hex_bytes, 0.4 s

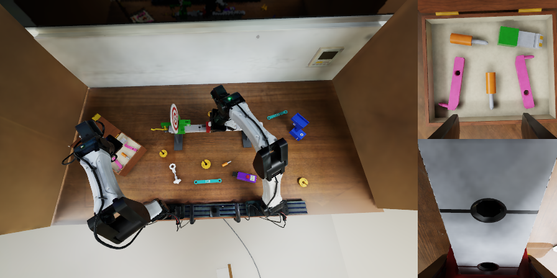R 10 757 346, -36 93 -2, 4 0 -100, 47. L -438 713 215, -34 91 23, 57 0 82, 40. Camera 909, -1 94 35, 100 1 0

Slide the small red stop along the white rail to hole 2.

7B38088208008008008CD80080080080080080091B
